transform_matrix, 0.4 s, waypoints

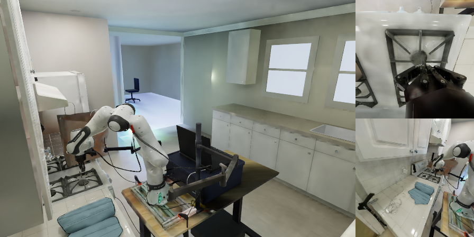R 366 -428 65, 0 1 -100, 3 100 1, 0. Camera 604 1079 887, -57 -77 -28, -80 60 0
matrix: -1.000 0.028 0.001 0.366 0.028 1.000 0.006 -0.428 -0.001 0.006 -1.000 0.065; gripper: 0.000

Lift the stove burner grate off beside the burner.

matrix: -0.998 0.055 -0.006 0.372 0.055 0.998 0.002 -0.436 0.006 0.002 -1.000 0.037
